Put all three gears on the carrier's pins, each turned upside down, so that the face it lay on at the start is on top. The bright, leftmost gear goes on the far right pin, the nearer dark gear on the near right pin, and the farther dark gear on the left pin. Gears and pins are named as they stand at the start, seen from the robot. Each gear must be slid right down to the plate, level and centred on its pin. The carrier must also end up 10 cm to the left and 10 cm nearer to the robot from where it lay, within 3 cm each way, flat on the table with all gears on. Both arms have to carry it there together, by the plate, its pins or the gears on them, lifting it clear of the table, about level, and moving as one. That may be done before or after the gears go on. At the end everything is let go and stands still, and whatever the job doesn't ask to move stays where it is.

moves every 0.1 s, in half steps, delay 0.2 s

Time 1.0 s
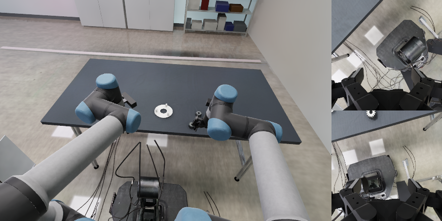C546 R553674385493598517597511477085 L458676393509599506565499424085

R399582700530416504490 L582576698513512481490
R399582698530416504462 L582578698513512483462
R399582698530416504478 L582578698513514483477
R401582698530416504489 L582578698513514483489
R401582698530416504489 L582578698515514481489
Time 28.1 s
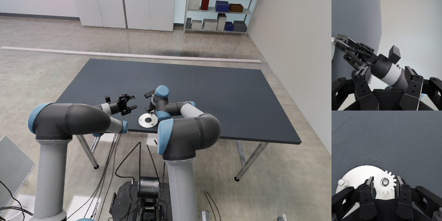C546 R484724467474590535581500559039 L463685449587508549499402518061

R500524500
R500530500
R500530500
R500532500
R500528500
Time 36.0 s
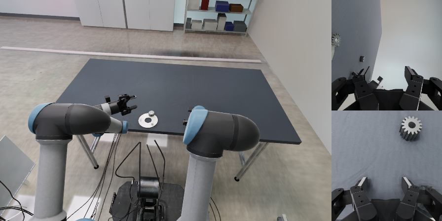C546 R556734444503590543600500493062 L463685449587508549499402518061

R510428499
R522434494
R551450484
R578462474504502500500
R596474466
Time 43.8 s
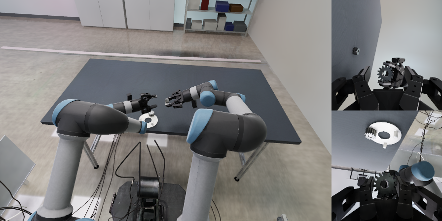C546 R510685450412547506498510400039 L496685451591507541501401517061

R490508499 L506504502
R492510499
R494510498
R496510498
R498506498 L496500500
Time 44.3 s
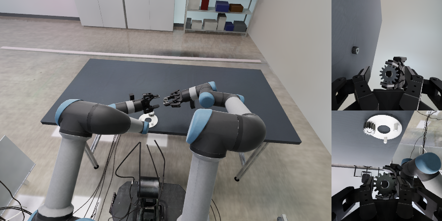C546 R508685450411544506496507400039 L498685451591508540501401517061

L496498500
L496498500
hold
hold
hold
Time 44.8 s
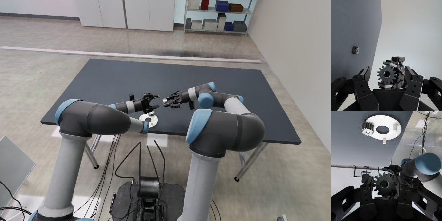C546 R508686450410544506496506400039 L498685451591508540501402517061

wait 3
L510500497
L518500499
L538500497
L556502496
L556502496
L552502494
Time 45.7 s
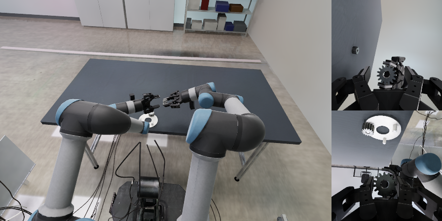C546 R508686450411544506497506400039 L500685451591508540501401517061

L538502495
L526502496
L516502497500500500460
L510502499500500500460
L506502500500500500460
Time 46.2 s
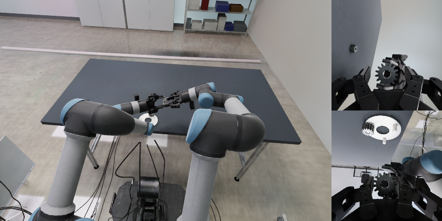C546 R508686450411544506496506400039 L506685451591508540501401517061

hold
L500502500500500500460
L498500500500500500460
L498500500500500500460
L498502500500500500460
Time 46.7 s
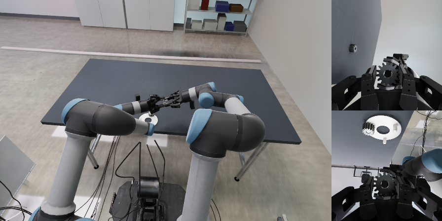C546 R508686450411544506496506400039 L507685450591508540501401517039

R500502500500500500522
R502502500500500500522
R510502499500500500522
R516502499500500500522
R540502499500500500520 L498502500500500502490
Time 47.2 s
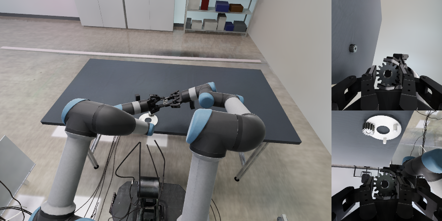C546 R508686450411544506496506400042 L507685450591508540501401517039

R562502499 L496504500500502504490
R585510505507492487500 L490516497508506523490
R599518510514486475500 L481528493513512541490
R610536522526472454500 L473542490521520567490
R617554531537462437500 L463554487529526584490
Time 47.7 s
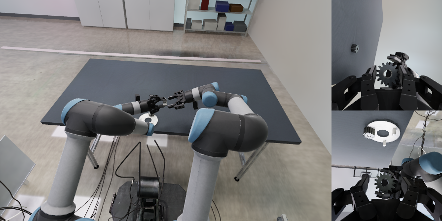C546 R516686450412546505498508400062 L506687450591512539506401516039

R622568541544452422500 L457562483534530598490
R626576546549446412500 L450568482536534605490
R628580550551444408500 L448572480537536611490
R627582554553442406500 L446574478537536613490
R627582554553442404500 L446574476537536615490
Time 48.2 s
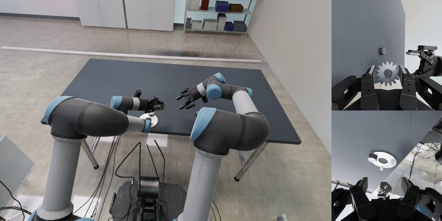C546 R533693455433574501526525407062 L501697449582548533551414498039

R625582556553442404500 L446574476537536615490
R625582556553442404500 L446578478537536613490
R623582557553442404500 L446580482537536613490
R621590555551442404500 L451580486532532600490
R618598553551444406500 L457576487529528588490
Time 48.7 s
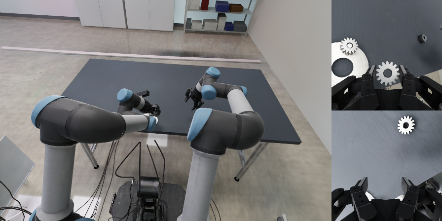C546 R552704463475596513565526428062 L493710447548581533587460472039

R604604546546450416500 L469562492521520563490
R591608539540456425500 L479548494513514543490
R564592525528468446500 L490532497508508525490
R543576515517478463500 L496520498505504514490
R523556506508486477500 L500512498502502506490
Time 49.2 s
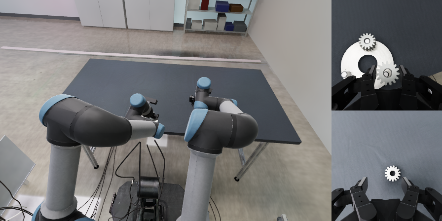C546 R569717471512593536588507453062 L487720445521590539591497459039

R510540501503492488500 L502506500
R502530498502496494500
R498524498
R498520496
R496518496
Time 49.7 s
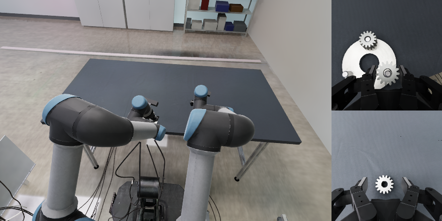C546 R572722472519589541591500458062 L487722445519590540591500458039

R498516496
R498512498
R498508498
hold
hold
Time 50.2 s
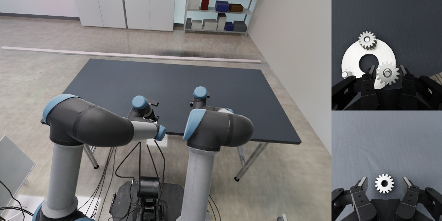C546 R572724472519589541591500458062 L487722445519590540591500458039

hold
R502496502
R502496502
R502496502
R502496502
R500496502
R500496502
R500496502
R502496500
hold
R500504500 L498502498
R500508502 L498504494
R500516502 L498508494
R500524502 L498512496
R500532502 L500514498
R500536502 L500518498
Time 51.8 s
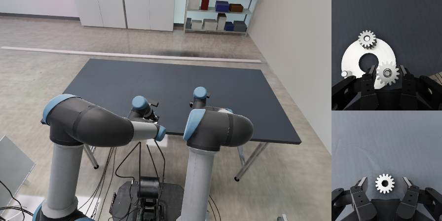C546 R571725472519589541591500458062 L487722445519590540591500458039

R500538502 L500520500
R500538502 L500520500
R500538502 L500524500
R500538502 L500526500
R500532502 L500530500
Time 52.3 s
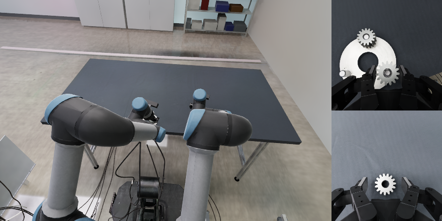C546 R572729472519589541591500458062 L487725445519590540591500458039

R500526500 L500532500
R500520500 L500532500
R500514500 L500532500
R500512500 L500526500
R500510500 L500520500
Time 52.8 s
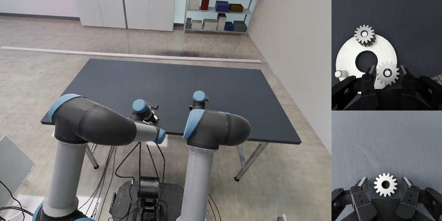C546 R572732472519589541591500458062 L487729445519590540591500458039

R500508500 L500514500
R500506500 L500508500
R500504500 L500506500
L500506498
L500506498
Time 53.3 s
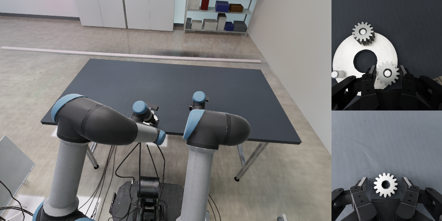C546 R572734472519589541591500458062 L487731445519590540591500458039

L498506498
L498506498
L498506498
R500498500500500500460 L498504498498500502522
R500498500500500500460 L498502498498500502522
R500498500500500500460 L498496498498500502522
L498490498498500502522
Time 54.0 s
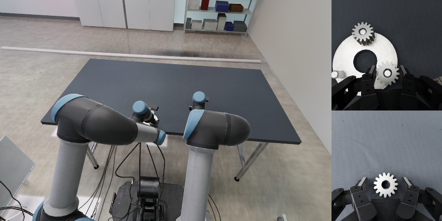C546 R572734472519589541591500458062 L487731445519589540591500458039

R500490500500500500460 L500468498500500500519
R500484500500500500460 L500444500
R498462498498500500460 L504428502497498490500
R498440498498500502460 L506420504495494482500
R479422494493508513490 L513414507487488457500
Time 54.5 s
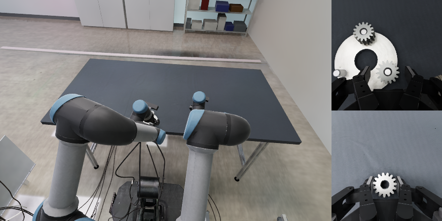C546 R572733472519590540591500458039 L487728444519590540591500458062

R463410487488514525490 L517408511481480435500
R430404475476528546490 L523404514473474414500
R401402466465538563490 L525398516468470400500
R378400457458548578490 L527394518466468392500
R364398450453554586490 L528394520465468388500
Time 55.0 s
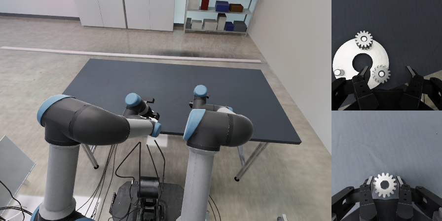C546 R566723470510594532587508452039 L490716445541585534590470468062

R355396447449558590490 L526396520463468387500
R353396445447558592490 L526396520463468387500
R351394445445560595490 L523398518463468387500
R351394447445560595490 L521398516463468387500
R352392449445560595490 L519404515464470393500
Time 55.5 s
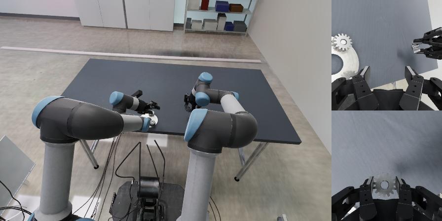C546 R545711462471595509561526426039 L494701449577555532560420493062

R354392449445560595490 L517410511466474398500
R356392451447558594490 L515430507474480418500
R358394453447558594490 L510446503479486435500
R374406458452552584490 L506466502487492457500
R391416462458546574490 L504480502492496475500
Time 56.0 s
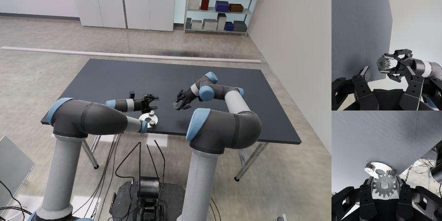C546 R522697455430571501522522405039 L497687451591516539512402514062

R424438472470532554490 L502490502495498486500
R448454480479522538490 L502494502498498494500
R469470488490512521490
R483480493495506512490
R490486495498502506490
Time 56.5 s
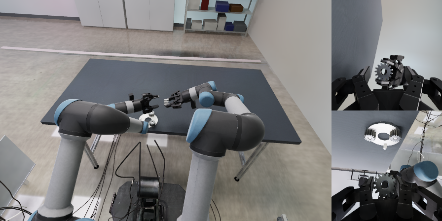C546 R509688450412546505498507400039 L497685451591508540501402517062

R494490496
R496492496
R496492496
R496494496
R498494498
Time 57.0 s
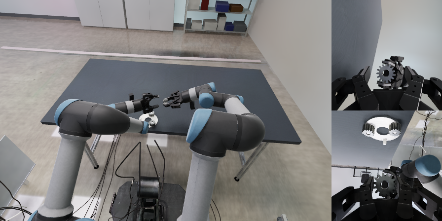C546 R508686450410544506497506400039 L497685451591508540501402518062

R498496498
hold
hold
hold
hold
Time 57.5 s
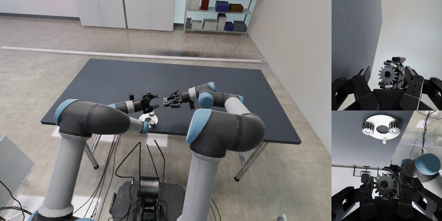C546 R508686450410544506497507400039 L498685451591508540501402518062

hold
L508498497
L516498497
L536498495
L554498496
L556498494
L552498494
L538498495
L524498496
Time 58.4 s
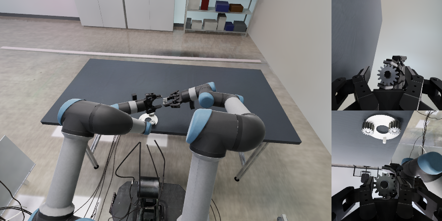C546 R508686450410544506497507400039 L504685451591508540501402517062

L514500497500500500460
L508500497500500500460
L504500498500500500460
hold
L498500500500500500460
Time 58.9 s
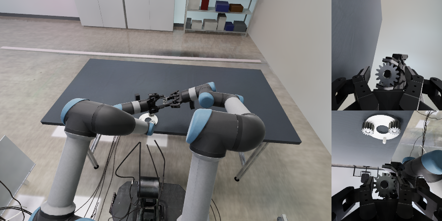C546 R508685450410544506497507400039 L507685450591508540501402517044

L498500500500500500461
L498500500500500500460
L498500500500500500460
R502502500500500500522
R504502500500500500522
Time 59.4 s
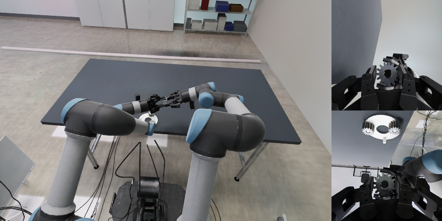C546 R508685450410544506497507400039 L507685450591508540501402517039

R514502499500500500522
R526502500500500500522
R564502497500502500520 L496500500502502502490
R596502497 L494502500
R608500498 L480516502510508521490
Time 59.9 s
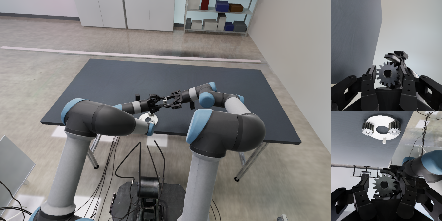C546 R510686450410544506497507400061 L507685450591508540501402517039

R608498498 L464528503517516537490
R582494498 L442546507527524562490
R556494500 L424560506534532580490
R534496499 L412570507539538593490
R518496501 L404576503542542601490
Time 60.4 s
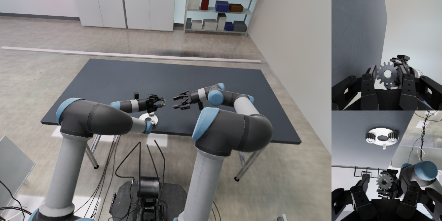C546 R523686449410544506496506400061 L502689451591522535520402509039

R510498501 L398582502544544607490
R506498502 L392586502547546611490
R504498502 L388588501547548615490
L386588501547548615490
L386590503545548613490
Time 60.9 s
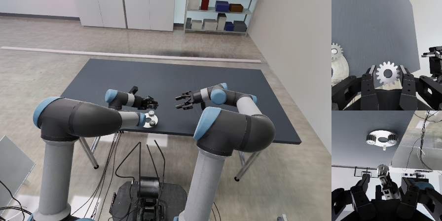C546 R526686449410544506496507400061 L488700453576558528564426481039

L390592505545546611490
L400594506540542601490
L410594505535536592490
L432580503528528570490
L452566504518520551490
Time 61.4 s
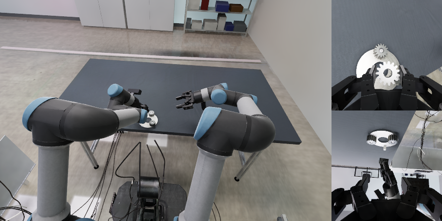C546 R526686449410544507496507400061 L472713454541585532584477451039

L472548502512512531490
L486536501505506518490
L494526498503504510490
L500520498
L502516498
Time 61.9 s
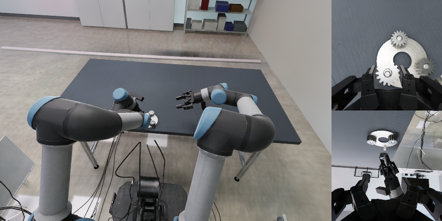C546 R526686449410544507496507400061 L466720455526589537583499444039

L502512498
L502512498
L502510500
L502508500
L502504500
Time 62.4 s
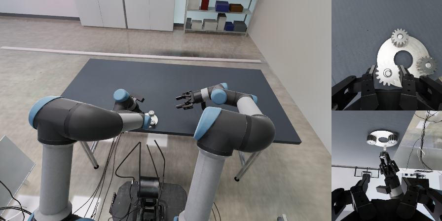C546 R526686449410544507496507400061 L466722454525590537582500443039

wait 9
L498500500
L498502498
L498506498
L498512498
L498516498
L498520498
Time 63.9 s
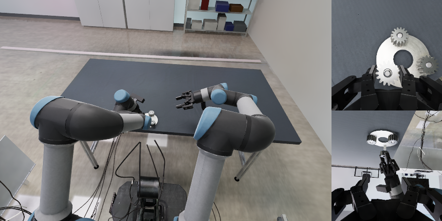C546 R526686449410544507496507400061 L466722454525590536582500443039

L498524496
L498526496
L498530496
L498532498
L498536498
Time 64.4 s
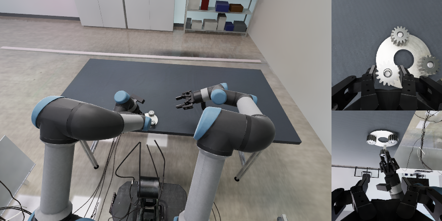C546 R526686449410544507496507400061 L466724454525590537582501443039

L498538498
L498540496
L498540496
L498532496
L498526498
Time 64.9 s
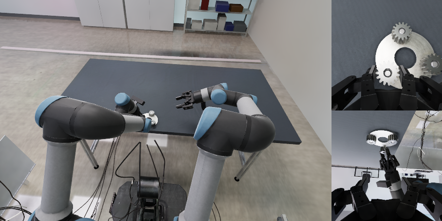C546 R526686449410544507496507400061 L466729454525590537582501443039

L498518498
L498514498
L498510498
L498510498
L498508498
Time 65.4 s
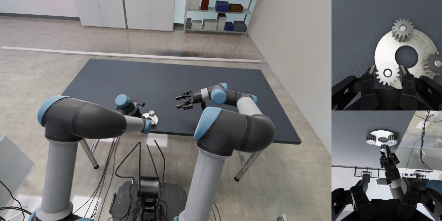C546 R526686449410544507496507400061 L466731454525590537582501443039

L498506498
L498506498
L498506496
L500506496
L500504496498500500522
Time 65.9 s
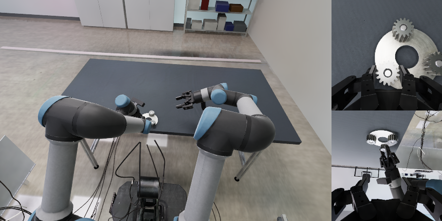C546 R526686449410544507496507400061 L466731455525589537582500443039

L500502496498500500522
L498496496498500500522
L498488496498500500522
L498468496498500500519
L500444498
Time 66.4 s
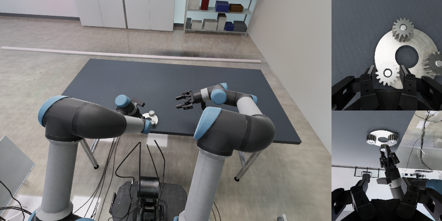C546 R526686449410544507496507400061 L466731454525590536582500443058

L493424490
L489408483
L471390458
L455378433
L446376420
